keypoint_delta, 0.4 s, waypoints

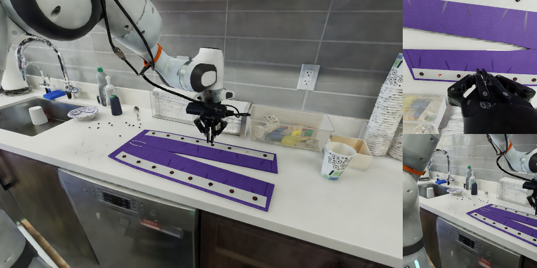R 42 424 718, 3 100 -2, -95 3 32, 13. Camera 481, 1 49 87, 100 -1 0

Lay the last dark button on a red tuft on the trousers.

R612501490480500507505498500
